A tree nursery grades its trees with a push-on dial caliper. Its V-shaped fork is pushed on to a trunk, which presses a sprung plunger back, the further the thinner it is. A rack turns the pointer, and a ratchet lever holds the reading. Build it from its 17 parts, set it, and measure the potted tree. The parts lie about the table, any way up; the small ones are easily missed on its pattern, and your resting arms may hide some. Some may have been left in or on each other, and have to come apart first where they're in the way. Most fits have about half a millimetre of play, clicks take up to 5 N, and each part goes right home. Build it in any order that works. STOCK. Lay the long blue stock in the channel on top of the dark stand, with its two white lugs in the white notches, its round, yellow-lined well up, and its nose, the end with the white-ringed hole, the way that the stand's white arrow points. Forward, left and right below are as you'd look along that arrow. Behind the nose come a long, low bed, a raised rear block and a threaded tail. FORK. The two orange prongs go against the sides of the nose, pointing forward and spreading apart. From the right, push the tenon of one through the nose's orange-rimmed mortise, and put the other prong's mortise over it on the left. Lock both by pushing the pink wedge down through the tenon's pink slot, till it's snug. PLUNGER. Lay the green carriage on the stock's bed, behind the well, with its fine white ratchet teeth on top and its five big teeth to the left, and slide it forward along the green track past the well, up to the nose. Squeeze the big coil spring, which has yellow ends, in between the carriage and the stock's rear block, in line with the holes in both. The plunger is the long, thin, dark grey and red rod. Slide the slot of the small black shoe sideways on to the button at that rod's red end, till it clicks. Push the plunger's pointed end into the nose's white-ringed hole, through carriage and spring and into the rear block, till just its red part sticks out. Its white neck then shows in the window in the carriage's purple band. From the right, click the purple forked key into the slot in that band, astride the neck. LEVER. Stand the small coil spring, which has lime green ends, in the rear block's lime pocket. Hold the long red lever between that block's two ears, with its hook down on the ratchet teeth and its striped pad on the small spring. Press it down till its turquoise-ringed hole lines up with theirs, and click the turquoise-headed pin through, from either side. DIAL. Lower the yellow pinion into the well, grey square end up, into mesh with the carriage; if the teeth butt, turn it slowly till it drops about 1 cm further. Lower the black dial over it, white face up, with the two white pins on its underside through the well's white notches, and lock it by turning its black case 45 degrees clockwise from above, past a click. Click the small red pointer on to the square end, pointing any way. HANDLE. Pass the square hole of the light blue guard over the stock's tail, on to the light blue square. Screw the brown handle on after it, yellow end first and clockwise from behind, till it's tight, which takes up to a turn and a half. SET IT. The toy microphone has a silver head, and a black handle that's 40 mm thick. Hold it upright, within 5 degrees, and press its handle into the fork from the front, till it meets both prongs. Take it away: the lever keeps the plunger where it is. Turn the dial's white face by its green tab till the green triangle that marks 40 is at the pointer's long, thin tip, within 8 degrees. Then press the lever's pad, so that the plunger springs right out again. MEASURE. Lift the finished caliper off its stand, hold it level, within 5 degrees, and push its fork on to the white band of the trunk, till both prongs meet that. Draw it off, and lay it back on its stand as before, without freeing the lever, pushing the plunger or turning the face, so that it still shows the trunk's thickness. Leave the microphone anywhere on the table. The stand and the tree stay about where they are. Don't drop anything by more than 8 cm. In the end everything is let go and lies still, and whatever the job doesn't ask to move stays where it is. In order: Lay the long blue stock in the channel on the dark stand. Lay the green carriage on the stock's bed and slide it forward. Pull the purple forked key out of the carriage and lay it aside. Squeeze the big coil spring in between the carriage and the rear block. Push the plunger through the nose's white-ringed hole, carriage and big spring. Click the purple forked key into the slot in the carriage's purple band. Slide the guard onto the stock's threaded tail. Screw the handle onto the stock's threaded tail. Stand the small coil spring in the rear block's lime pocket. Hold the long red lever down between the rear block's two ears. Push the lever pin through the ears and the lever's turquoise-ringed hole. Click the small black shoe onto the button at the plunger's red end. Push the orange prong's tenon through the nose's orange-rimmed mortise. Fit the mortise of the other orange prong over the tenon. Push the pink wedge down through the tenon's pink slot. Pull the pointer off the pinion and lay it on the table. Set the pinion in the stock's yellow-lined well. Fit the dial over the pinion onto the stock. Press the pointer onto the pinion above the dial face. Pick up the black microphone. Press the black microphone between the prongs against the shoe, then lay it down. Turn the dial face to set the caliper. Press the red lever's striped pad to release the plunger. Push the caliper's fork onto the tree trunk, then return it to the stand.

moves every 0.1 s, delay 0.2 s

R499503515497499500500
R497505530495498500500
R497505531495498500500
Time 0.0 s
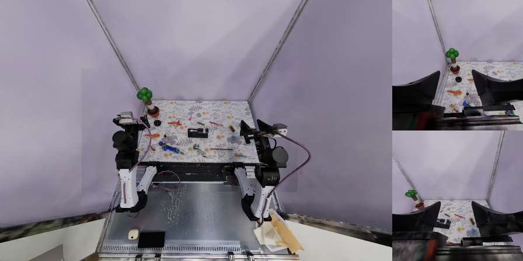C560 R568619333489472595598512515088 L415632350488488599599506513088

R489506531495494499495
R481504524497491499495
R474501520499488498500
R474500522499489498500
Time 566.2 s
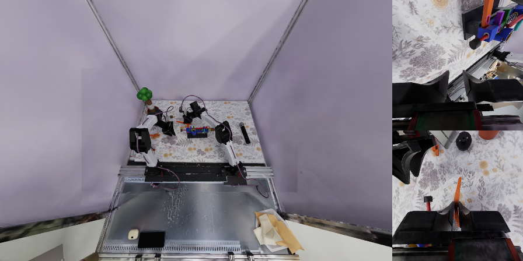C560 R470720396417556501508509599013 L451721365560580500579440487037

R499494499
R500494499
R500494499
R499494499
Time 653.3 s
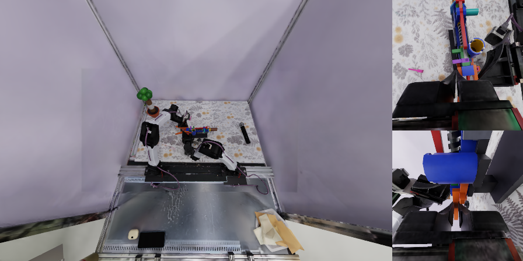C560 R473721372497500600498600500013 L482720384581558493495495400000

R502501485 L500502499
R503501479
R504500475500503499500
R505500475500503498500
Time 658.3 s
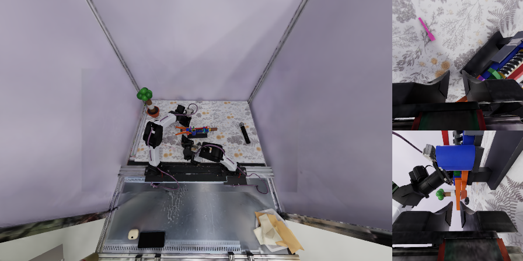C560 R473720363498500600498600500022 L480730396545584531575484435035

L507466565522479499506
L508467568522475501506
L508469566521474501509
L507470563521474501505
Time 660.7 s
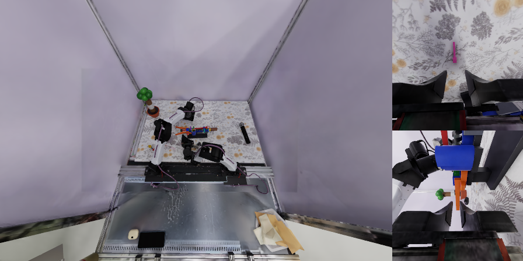C560 R473720363498500600499600500021 L483733416512585552597501475050

L510489519510501495500
L510491514508501496500
L508493510506501496500
L506496506504500498500
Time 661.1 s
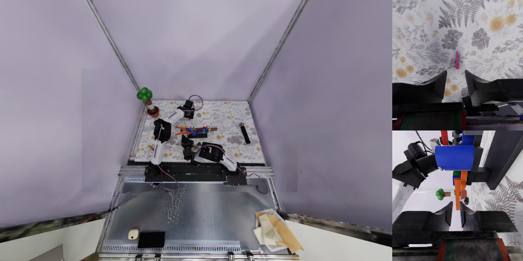C560 R473720363498500600499600500022 L483730422514580559597502475050

L503499503
hold
L499502498
L499503497
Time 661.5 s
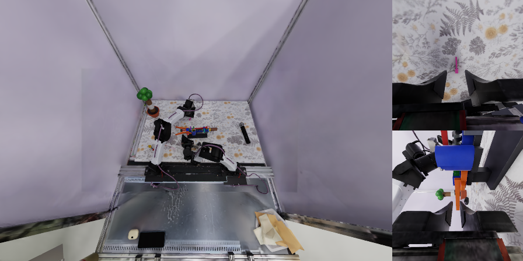C560 R473720363498500600499600500021 L485728424516576563597501475050

L498503497
L498503497
L499503497
L499503497
L499503497
L499503497
L499502498
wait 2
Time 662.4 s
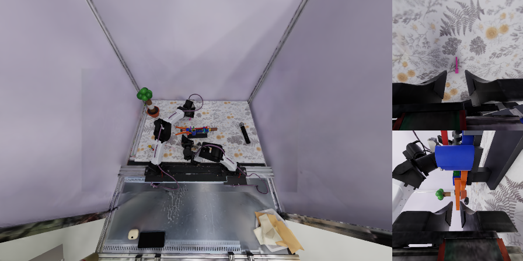C560 R473720363498500600499600500021 L484729424515576563597501475050

hold
hold
hold
hold
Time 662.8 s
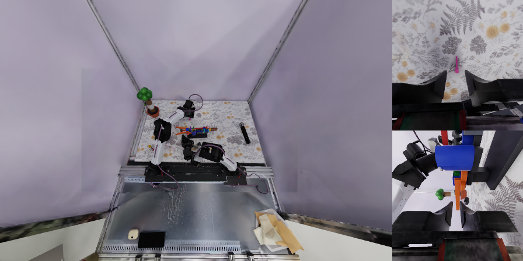C560 R473720363498500600499600500021 L484729424515577562597501475050

hold
L503504505501501497485
L506510509501501495485
L506516511501501495481
L506521510500501495491
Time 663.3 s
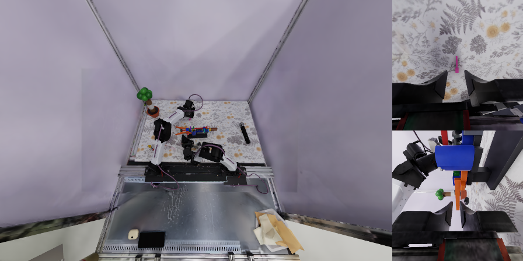C560 R473720363498500600499600500021 L484729424515577562597501475041

L504516508500500496494
L504511508501500496500
L504508508502500496500
L505507508502500496500
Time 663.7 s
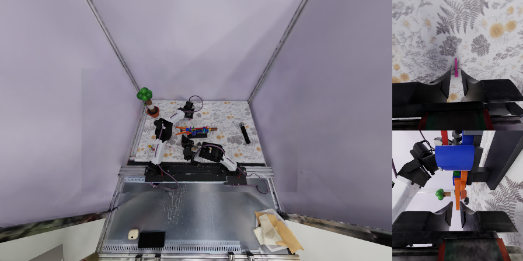C560 R473720363498500600499600500021 L485735426516578561597500475028

L504510507501500497500
L503511506
L503511506
L503509507
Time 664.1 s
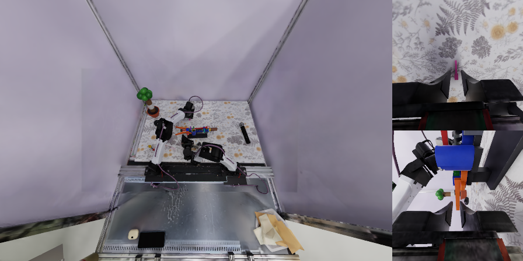C560 R473720363498500600499600500021 L485738427516577561597499475028

L504505507501501497500
L504502506501501497500
L504499506501501497500
L504497506502501497500
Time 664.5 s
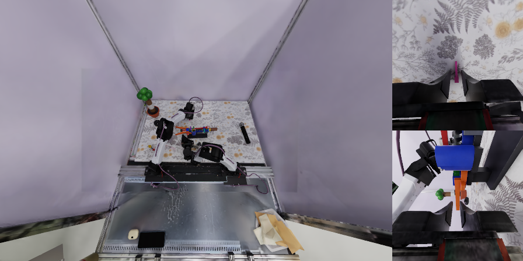C560 R473720363498500600499600500021 L485741427516578561597499475028

L504497506502501497500
L504497506502501497500
L503497505502500497500
L503498504
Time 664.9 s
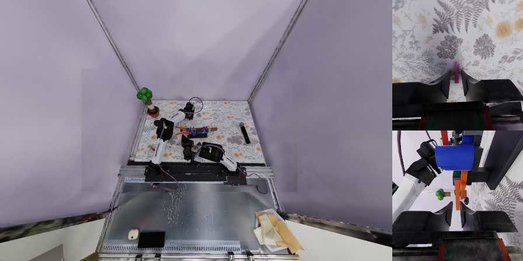C560 R473720363498500600499600500021 L485741427516578561597499475028

L502498503
L501498502
L501498501
hold
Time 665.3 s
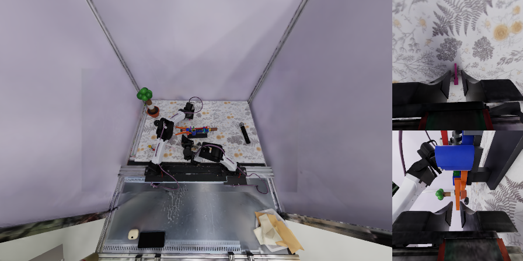C560 R473720363498500600499600500021 L486741428518577561597497475028

hold
hold
L500499500500500500473
L500498500500500500473
L500499500500500500484
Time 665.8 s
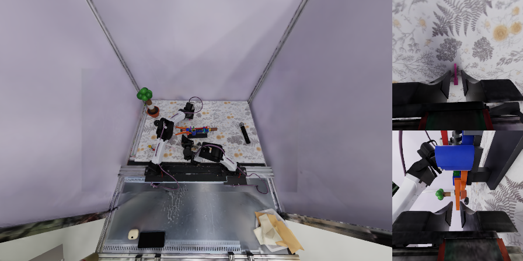C560 R473720363498500600499600500021 L486741428518577562597497475022

hold
hold
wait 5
R499488501499500497510 L499493496498499500496
R499477501498500493510 L498487492496499500496
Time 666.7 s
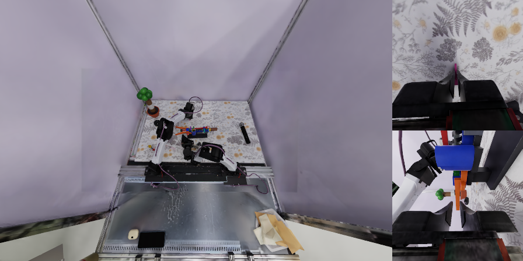C560 R473720363498500600499600500021 L486741428518577562597497475005

R502463502498500494518 L499480489495496498496
R504446502499500497511 L501476487494494496496
R506443502500500499508 L503473485494493494496
R511450502500500494505 L504464481494489490496
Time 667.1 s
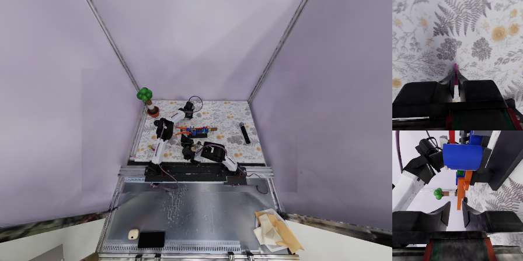C560 R472716362497501600504600499037 L486739428518578560597496477005

R517456503500501488500 L505457477493486487496
R521464504500502480500 L506449472493483485496
R524470504500503475500 L508444470493482483496
R524478504500503471500 L510445468492482483496
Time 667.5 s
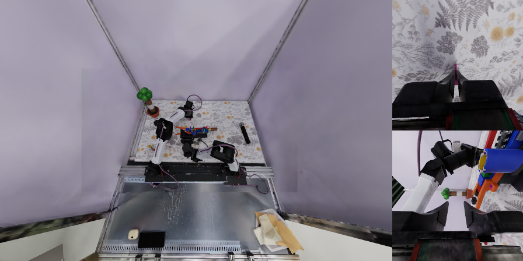C560 R474699362497500600504600500045 L486735424517582555599487489005

R525485504500503468500 L511450465491482483496
R527487504500504467500 L512456463489483483496
R528485504500504467500 L512457463489483483496
R530483504500504467500 L511456463489483483496
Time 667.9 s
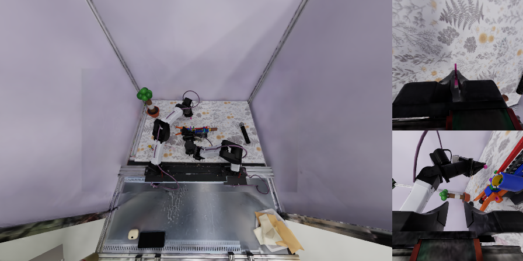C560 R479691364499499600524597501045 L487723418519582554596472509005

R532482504500504467500 L511454463489482483496
R534483504499504467500 L511453463490482483496
R533485504499503467500 L511453462490482483496
R532486504499503467500 L511453463490482483496
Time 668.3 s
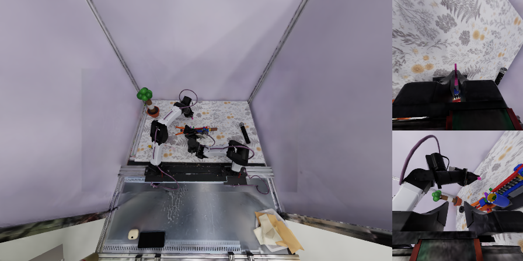C560 R486685365502498600548588501045 L490713410522584549587460529005

R532487504499503467500 L510454462489482483496
R530487504500502469500 L509457462489482483496
R528487504500501472500 L508457462489482484496
R524489513500501480500 L508458463489483484496
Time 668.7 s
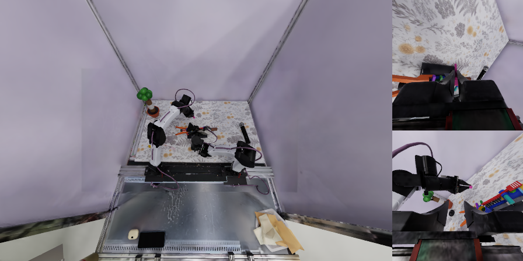C560 R494679366504497600568573499045 L492702403526585546573451548005

R519492520500502486500 L507462465490485485496
R514495521499502491500 L506468470491488488496
R508496514499500494500 L505472474494491490496
R501495506500499496500 L504476476495493493496
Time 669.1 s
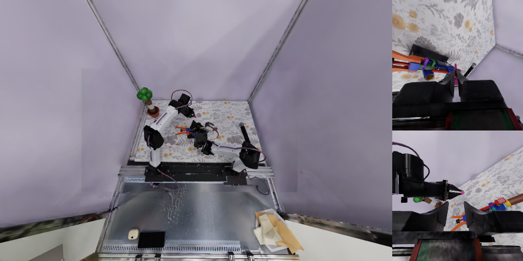C560 R501676370506496600579562498045 L494693396531585544556447564005

R499494502 L504478478497495494496
R500493501 L503479479498497495496
R501493501 L503480481499498495496
R501493501 L502481481499499496496
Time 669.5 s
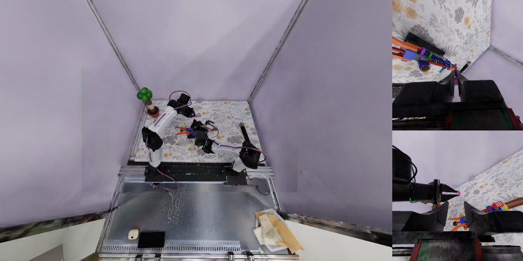C560 R502677373506496600581559497045 L495688392532584543547446570005

R501493501 L502482481499499496496
R501493501 L502483481499499497496
R501495501 L502485482499500497496
R502497501 L501488484
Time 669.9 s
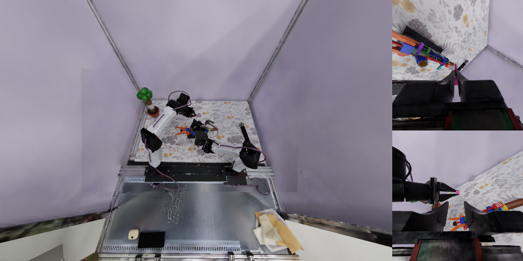C560 R501676373505496600581558498045 L496685391534583543542445572005

R502499500 L501489486
L501490487
L500491487
L500491487
